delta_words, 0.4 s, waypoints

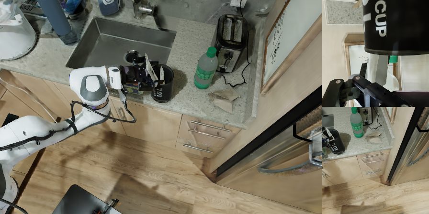R 1 732 519, 96 17 22, -22 -4 97, 88. Camera 942, 0 90 44, 100 0 0

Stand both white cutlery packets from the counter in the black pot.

R left 69 up 51 near 20 cw 1
